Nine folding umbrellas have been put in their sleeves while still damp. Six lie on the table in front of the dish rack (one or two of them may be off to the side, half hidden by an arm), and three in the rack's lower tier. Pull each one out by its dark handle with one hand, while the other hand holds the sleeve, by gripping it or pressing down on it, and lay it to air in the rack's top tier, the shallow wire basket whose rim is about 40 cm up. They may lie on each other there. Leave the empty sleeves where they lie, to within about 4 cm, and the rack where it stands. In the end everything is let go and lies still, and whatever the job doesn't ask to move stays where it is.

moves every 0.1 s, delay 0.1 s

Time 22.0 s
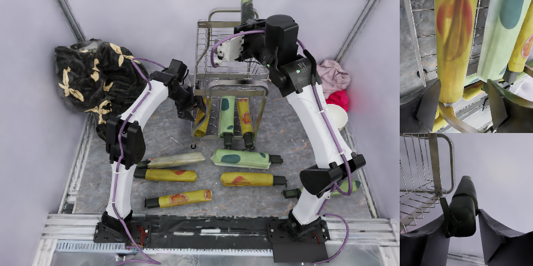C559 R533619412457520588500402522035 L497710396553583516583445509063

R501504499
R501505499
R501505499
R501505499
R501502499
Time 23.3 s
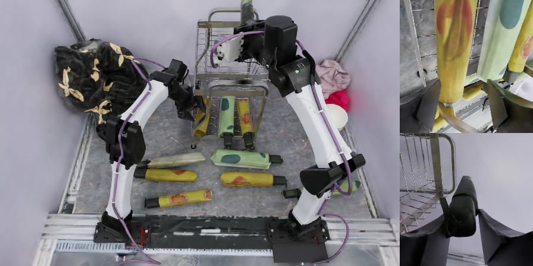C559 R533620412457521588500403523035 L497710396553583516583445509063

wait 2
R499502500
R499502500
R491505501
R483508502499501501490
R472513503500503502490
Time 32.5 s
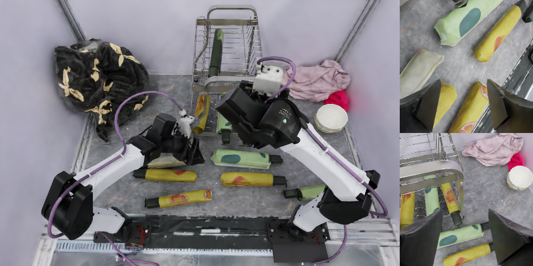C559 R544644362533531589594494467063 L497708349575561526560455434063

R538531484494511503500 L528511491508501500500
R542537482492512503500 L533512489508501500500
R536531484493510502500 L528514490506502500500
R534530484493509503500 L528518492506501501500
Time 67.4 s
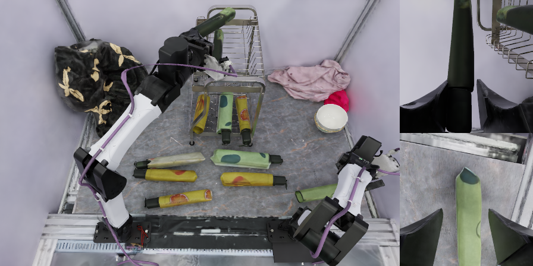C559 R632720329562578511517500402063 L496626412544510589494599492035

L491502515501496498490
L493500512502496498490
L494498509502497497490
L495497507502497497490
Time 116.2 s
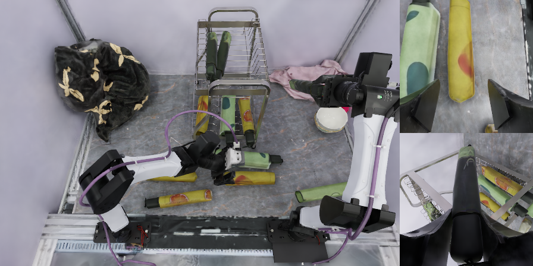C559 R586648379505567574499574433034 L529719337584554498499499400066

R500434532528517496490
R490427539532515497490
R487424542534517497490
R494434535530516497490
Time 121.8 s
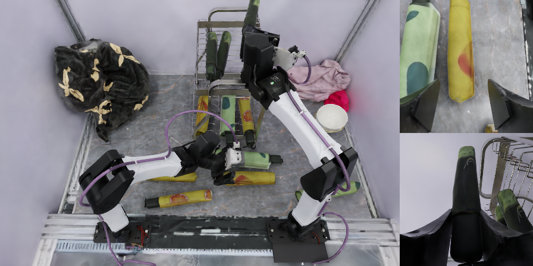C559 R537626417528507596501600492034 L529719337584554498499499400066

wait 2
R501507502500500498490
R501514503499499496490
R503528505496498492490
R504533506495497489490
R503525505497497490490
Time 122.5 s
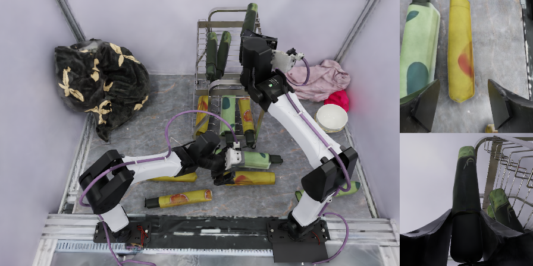C559 R536633417526510596506599488034 L529719337584554498499499400066

R505513504496497486490
R505503501494497483490
R507499500492497479490
R507500499489497476490
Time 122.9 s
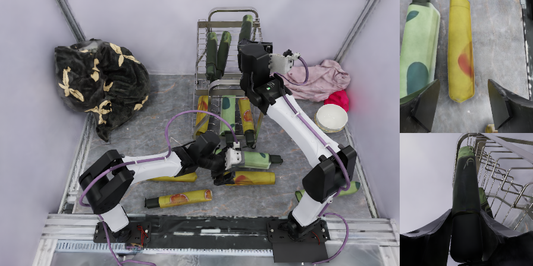C559 R535640418523513596519596482034 L529719337584554498499499400066

R507501500487496474490
R507506502486496472490
R503515503488496470490
R500524504490495468490
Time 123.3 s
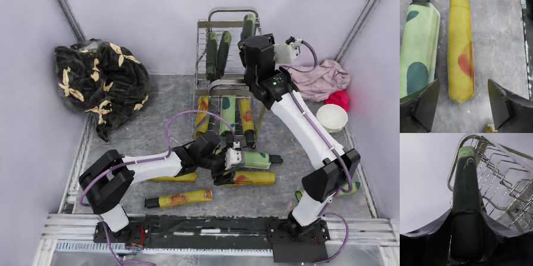C559 R537635415521516596539589477034 L529719337584554498499499400066

R497529503493495466490
R497528503495496467490
R498526502496498473490
R500521500496498475507
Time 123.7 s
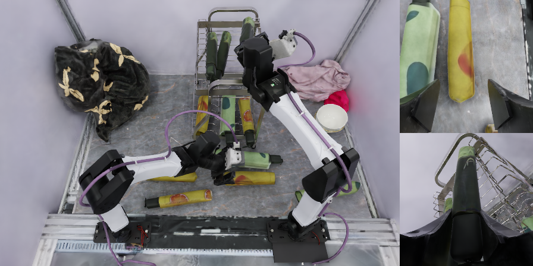C559 R536640415519515597563574477034 L529719337584554498499499400066

R501509499498499477500
R502502498500499480500
R502501497499499481508
R502502497498499482500
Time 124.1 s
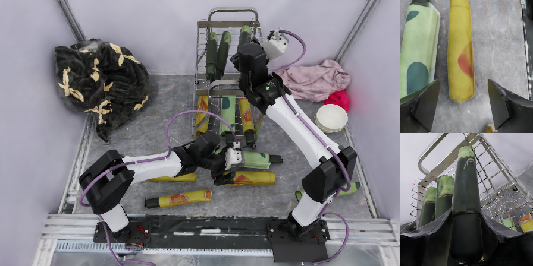C559 R534645414517516597578558477034 L529719337584554498499499400066

R503500498498500487500
R503500498499501491500
R504500499500502494500
R504500499500502496500
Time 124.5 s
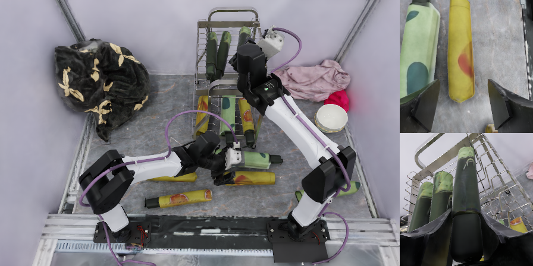C559 R534646414516515597584549478035 L529719337584554498499499400066

R504500499500502497500
R504500500500502497500
R504500500500502498500
R504500500
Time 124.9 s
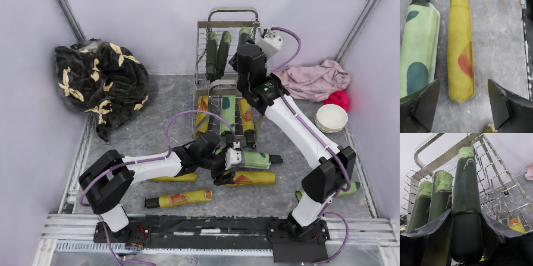C559 R534646413516515597585548478035 L529719337584554498499499400066

R503500500
R502500500
hold
hold
R502500500500501500517
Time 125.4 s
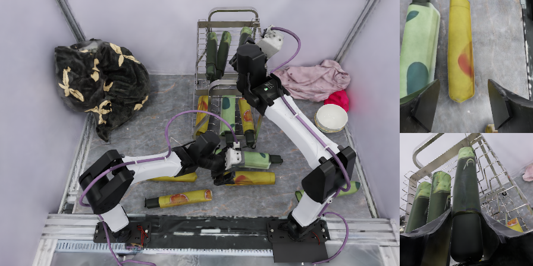C559 R535646413517515597586547478035 L529719337584554498499499400066

R501500500500501500517
R501501500500501500513
R498506500
R496511502496498498500
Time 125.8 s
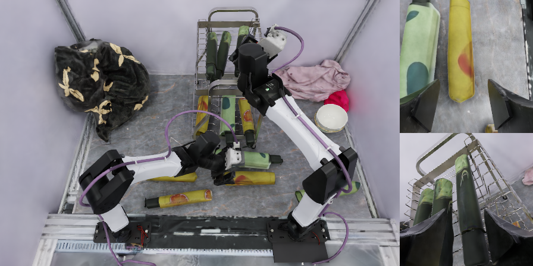C559 R536642413520511597584549477051 L529719337584554498499499400066

R495514502495498498500
R495506503497498498500 L501498505500495501500
R495499503499498498500 L501495510500490501500
R495483503503498498500 L502494520500482502500
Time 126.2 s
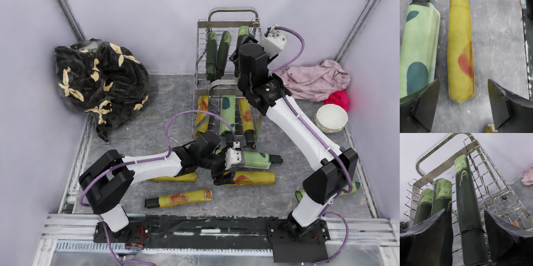C559 R536642413520512597584549477051 L529719338584554499500499400066

R495472503506498498500 L502492529500476502500
R494465501508498498500 L504492536501472502460
R493462500509498498500 L506490540501470501460
R507471497501497502507 L508493545502468500460
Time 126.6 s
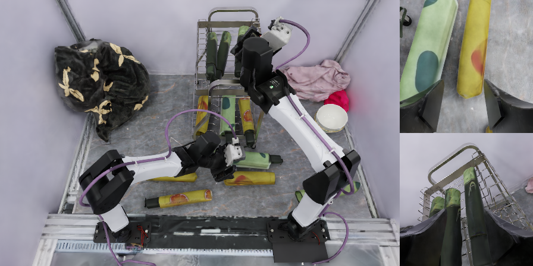C559 R537632412519505598584550481051 L527720343580558513518498402041

R521480496493496506507 L508499547501468500481
R520493498490496505506 L506503537501475500486
R525516499483495507500 L505505533500478500500
R523539500476493508500 L505503531501480499500
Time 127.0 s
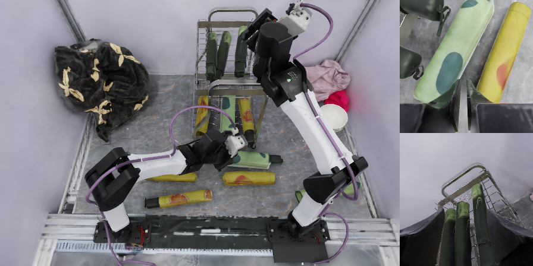C559 R543618409519502598581556483058 L528721352573560532541499409008

R524551498471492510500 L507498527502484498500
R528552496470493513500 L507496520502489498500
R516546497475494511500 L507494514502493498500
R512551495475494511500 L507491512503495498500
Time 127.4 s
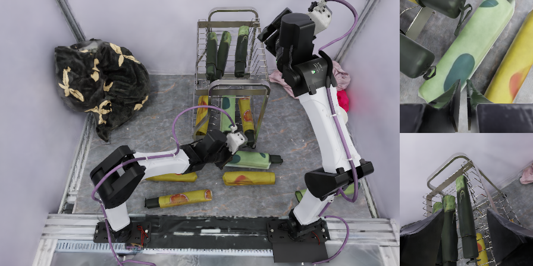C559 R554624408514522596577559475058 L528723356569561539550499414008

R511553493475494512500 L508492512503495498500
R510547494478495511500 L507493511502496498500
R516547493479497511500 L506494509502496498500
R516547492480498512500 L504497505
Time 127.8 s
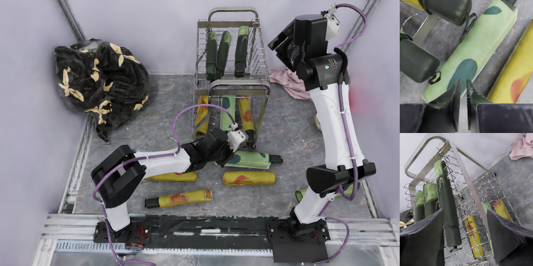C559 R560635405509541591572560466058 L529722358569559542553499415008

R514546492481498512500 L501500502
R515552489480499512500
R514552484481500512500
R514551481482501513500
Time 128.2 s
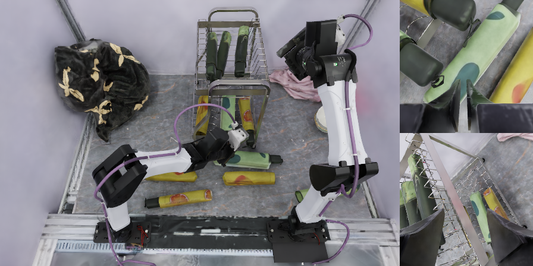C559 R567646404505556583567559456058 L529721359568559544555500416008

R509535484487501510500
R507532483489502510500
R506535483489502510500
R509545479486503511500
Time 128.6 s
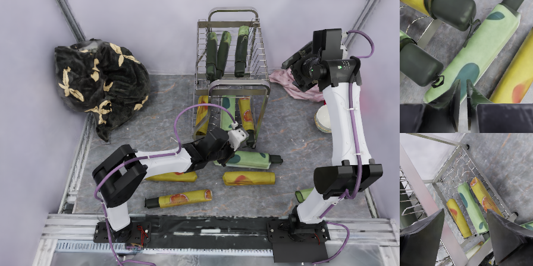C559 R572657399503567574562558446058 L529721359568559544555500416008

R507532486490503509500
R506532487491505509500
R501535484490506508500
R501544479488507509500
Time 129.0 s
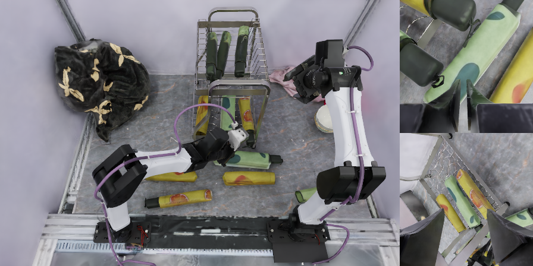C559 R575668394501575566556554438058 L529721359568559544555500416008

R500532485491506508500
R499532486492507507500
R499533484491509507500
R498542478488511507500
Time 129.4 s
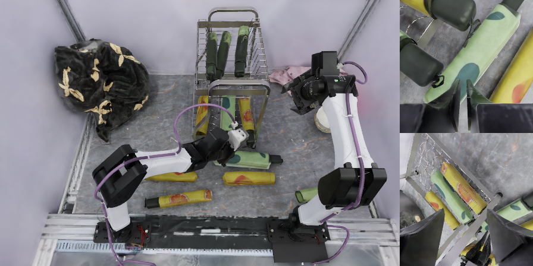C559 R574678389500581558551550430058 L529721359568559544555500416008

R499532483491509506500
R498533483490511505500
R498534481490513504500
R497539477488514504500
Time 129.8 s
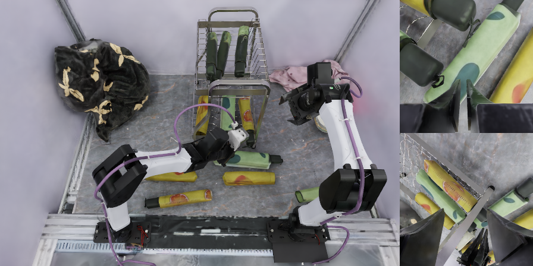C559 R574687383500586550543545422058 L529721359568559544555500416008

R496544473486515504500
R496544472485517503500
R498538475486516502500
R498538474485518502500
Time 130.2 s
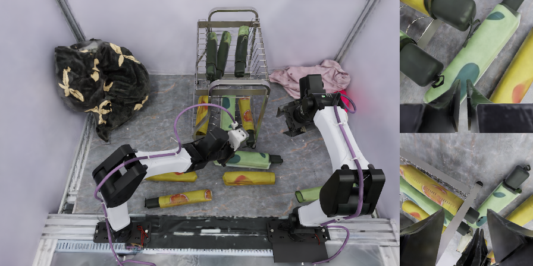C559 R572698376503592539532536412058 L529721359568559544555500416008

R499540471484519502500
R500536472485517501500
R500538468483518501500
R500536468482519500500
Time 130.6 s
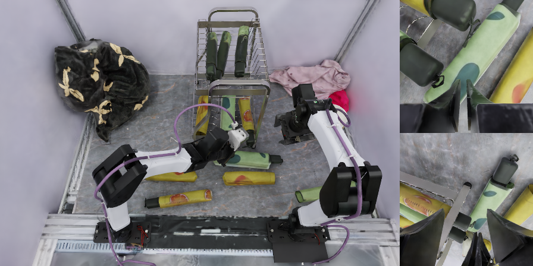C559 R571707371505595529519528406058 L529721359568559544555500416008

R501534469483517500500
R502534468482516499500
R503533469482515499500
R503533469482514499500
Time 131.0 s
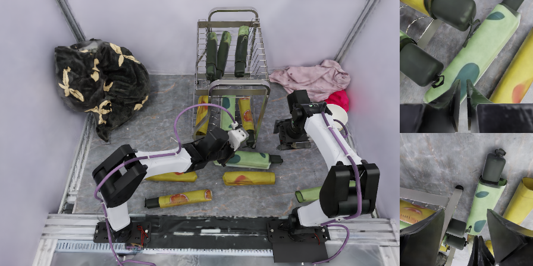C559 R571712367507597521506521402058 L529721359568559544555500416008

R503532469482513499500
R503527472484510499500
R503525474485509498500
R502523474485508498500
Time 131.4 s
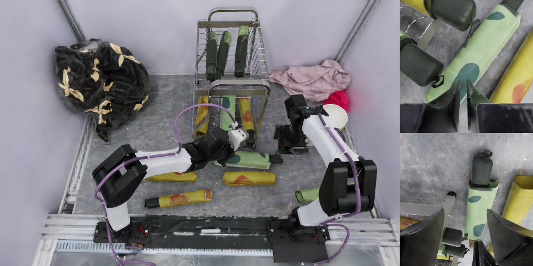C559 R571717364508599514496514401058 L529721359568559544555500416008

R502524473485508498500
R503524473485507498500
R504524473485507498500
R503522474486506498500
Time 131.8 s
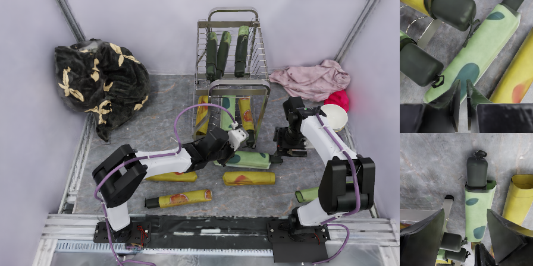C559 R570719362508599510491511401058 L529721359568559544555500416008

R503519475487505498500
R503517477488504498500
R503515478488504498500
R503515478488503498500
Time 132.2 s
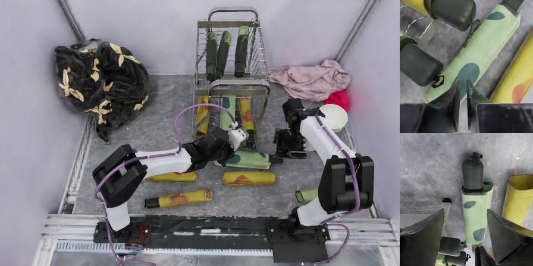C559 R571721362509599508489509401058 L529721359568559544555500416008

R503514478488503498500
R503513480489502498500
R502508486493501499500
R502503493497501499500
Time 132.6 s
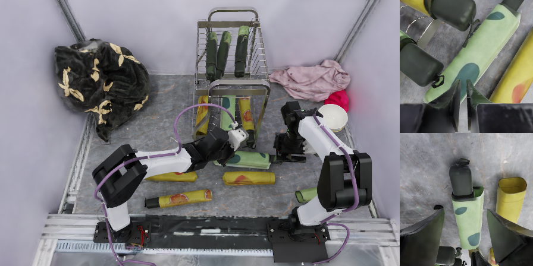C559 R571724357510600500487501401058 L529721359568559544555500416008

R501500497
hold
hold
hold
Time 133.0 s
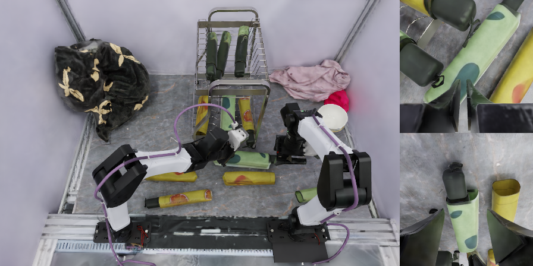C559 R571724356511599497486499401058 L529721359568559544555500416008

hold
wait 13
R499508503500498501500 L506502504
R499516506500497500500 L512505507500498500500
R498523507500496500500 L516510509
